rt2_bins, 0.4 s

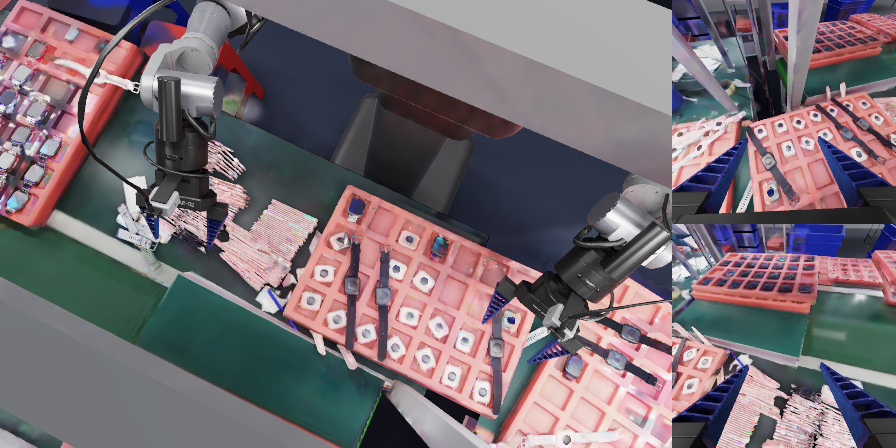R 439 -321 220, 79 21 -58, 25 -97 -1, 103. L 349 313 230, 80 -24 -55, -29 -96 -1, 103. Camera 453 14 1086, -19 -9 -98, -42 91 0

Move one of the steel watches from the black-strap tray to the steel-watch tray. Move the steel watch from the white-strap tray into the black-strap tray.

0 126 160 116 118 157 121 0 126 150 117 130 139 132 0
